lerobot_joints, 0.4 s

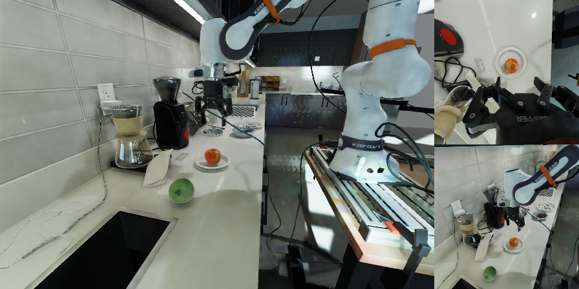R joints 17 6 -11 -128 4 134 -72, 532 60 169, 0 2 -100, -97 26 0, 88. Camera 358 720 340, 22 -91 -35, -97 -23 0
{"j1.pos": 16.5, "j2.pos": 5.9, "j3.pos": -10.6, "j4.pos": -128.3, "j5.pos": 4.2, "j6.pos": 134.3, "j7.pos": -72.2, "grip.pos": 100}

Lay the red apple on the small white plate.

{"j1.pos": 17.5, "j2.pos": 6.5, "j3.pos": -11.4, "j4.pos": -128.0, "j5.pos": 2.2, "j6.pos": 134.4, "j7.pos": -70.4, "grip.pos": 100}
